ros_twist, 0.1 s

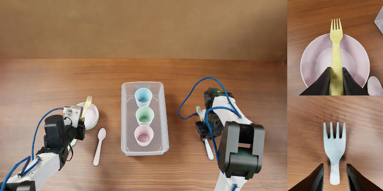R 321 -301 21, -27 -6 -96, 18 -98 1, 35. L 383 227 85, 77 -19 -60, -23 -97 2, 18. Camera 37 -8 933, 48 -2 -88, -1 -100 2

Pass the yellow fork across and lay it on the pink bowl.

right_twist: {linear: {x: -0.004, y: 0.001, z: -0.005}, angular: {x: 0.00, y: 0.00, z: 0.00}}
right_gripper: {position: 0.036}
left_twist: {linear: {x: 0.002, y: 0.006, z: -0.001}, angular: {x: 0.00, y: 0.00, z: 0.00}}
left_gripper: {position: 0.000}
